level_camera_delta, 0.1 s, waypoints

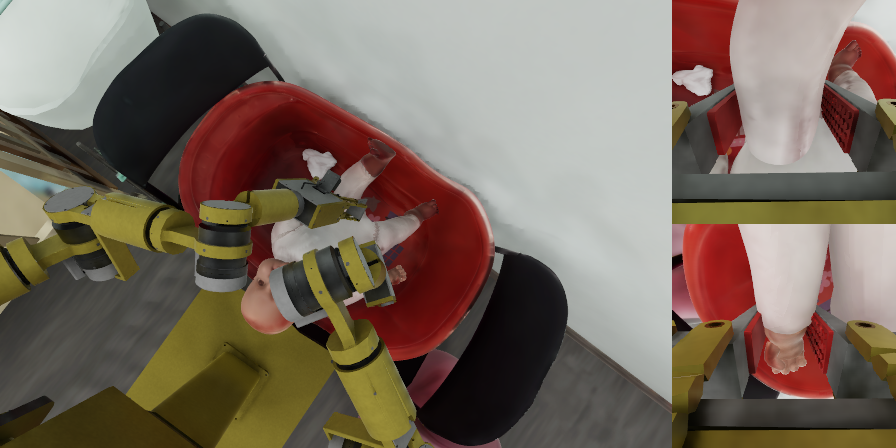R 90 781 -33, 19 98 -9, -28 14 95, 30. L 26 781 132, 46 86 20, 79 -30 -53, 53. Camera 1142, 0 100 10, 100 0 0

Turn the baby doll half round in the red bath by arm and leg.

R489507490499519504470 L513506499502517499460
